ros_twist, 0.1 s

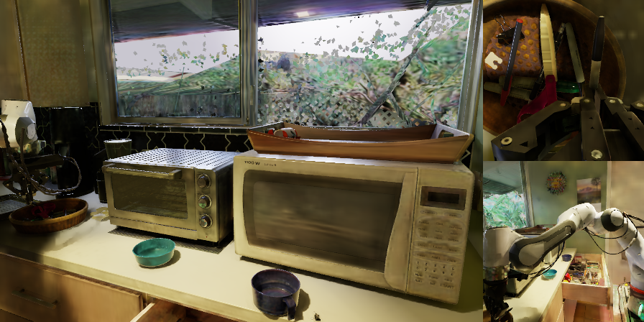R 562 514 117, 6 17 -98, -98 18 -3, 7. Camera 52 -625 438, 85 49 -19, 50 -87 -1

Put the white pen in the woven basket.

twist: {linear: {x: 0.004, y: 0.021, z: -0.070}, angular: {x: 0.00, y: 0.00, z: 0.00}}
gripper: {position: 0.000}
